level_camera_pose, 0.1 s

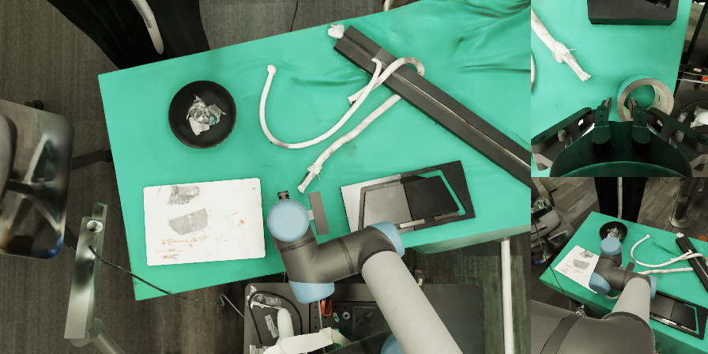R 51 1182 15, 5 100 1, 21 0 -98, 32. Camera 1218, -1 99 10, 100 1 0
R513796254505600501521500402032

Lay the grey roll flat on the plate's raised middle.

R513796254505600501522499402029
